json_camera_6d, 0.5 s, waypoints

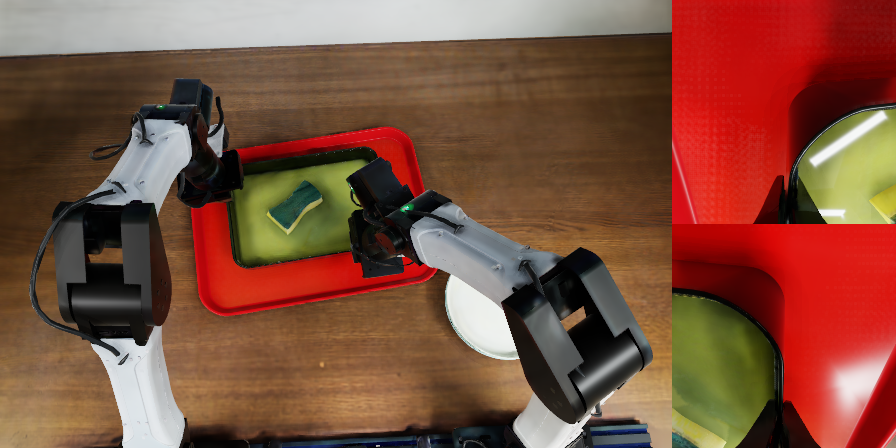R 38 42 908, -29 20 93, 17 97 -16, 3. L -183 -48 944, 17 32 93, 97 -22 -10, 3. Camera 909, 0 -36 -93
{"right": {"position": [0.038, 0.042, 0.908], "rotation": [0.940, -0.113, 0.320, 0.171, 0.972, -0.159], "gripper": 0.003}, "left": {"position": [-0.183, -0.048, 0.944], "rotation": [-0.178, -0.920, 0.349, 0.970, -0.224, -0.097], "gripper": 0.003}}

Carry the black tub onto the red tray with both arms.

{"right": {"position": [0.038, 0.049, 0.911], "rotation": [0.934, -0.098, 0.343, 0.169, 0.968, -0.183], "gripper": 0.000}, "left": {"position": [-0.181, -0.042, 0.949], "rotation": [-0.170, -0.913, 0.372, 0.968, -0.226, -0.112], "gripper": 0.000}}
